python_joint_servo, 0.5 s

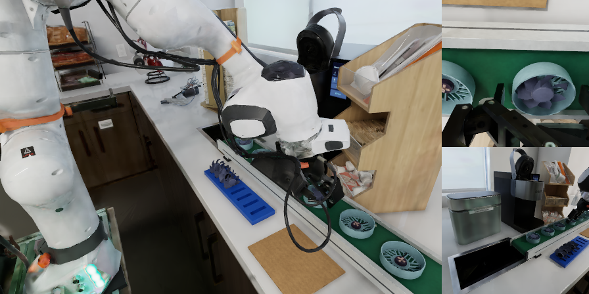R joints 3 8 -27 -137 34 161 -51, 519 -239 60, 34 -2 -94, 6 100 0, 80. Camera 95 -566 488, 41 77 -48, 85 -52 -10
arm.servo_j([0.053, 0.145, -0.470, -2.392, 0.598, 2.815, -0.896])
arm.gripper.move(0.080)

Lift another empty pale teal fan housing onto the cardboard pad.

arm.servo_j([0.068, 0.096, -0.506, -2.385, 0.485, 2.768, -0.799])
arm.gripper.move(0.079)
